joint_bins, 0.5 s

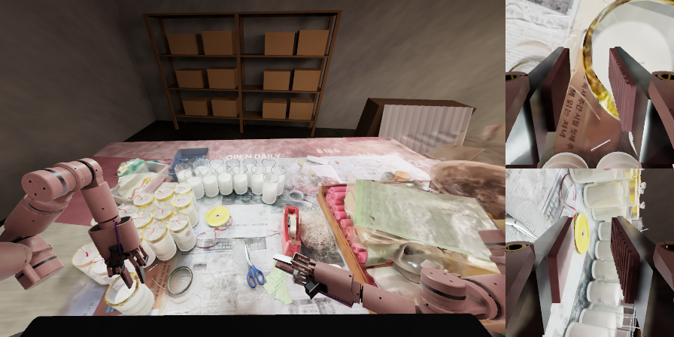R joints -70 54 17 -138 -26 47 -24, 298 -79 177, 50 80 -32, 27 21 94, 23. L joints -116 -66 119 -138 -78 123 67, 259 333 160, -32 -12 -94, -35 94 0, 25. Torso joints 135. Base. Camera 53 2 703, 80 0 -60, 0 -100 0

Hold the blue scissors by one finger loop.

128 128 128 128 128 128 128 71 110 137 123 133 105 127 123 175 128 128 128 128
